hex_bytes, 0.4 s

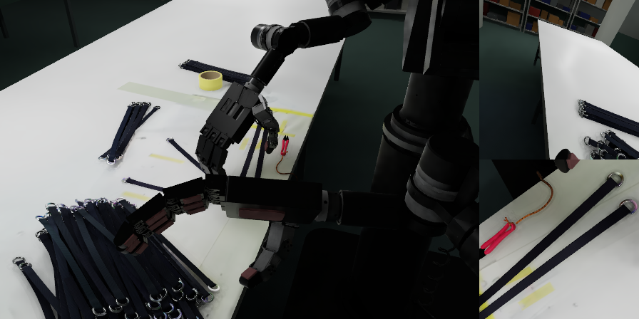R 42 625 936, 34 64 -68, -66 69 32, 104, tips -36 85 166, 35 195 214, 33 218 187, 29 242 160. L -20 495 410, -54 82 20, 75 35 57, 122, tips -34 -91 164, 69 -223 214, 66 -250 188, 62 -267 155. Camera 704, 0 57 82, 100 0 0

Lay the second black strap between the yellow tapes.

82587478A8E362665A1B9800800800800800800800800800800800800800800800800800800000800800800800800800800800800800800800
